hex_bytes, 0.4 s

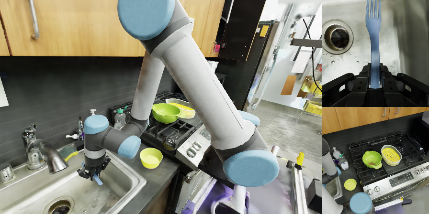R -222 552 460, -13 99 11, 68 0 74, 13. Camera 708, 5 40 92, 99 -12 0

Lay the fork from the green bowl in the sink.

78C806AFD8087FD801FFF
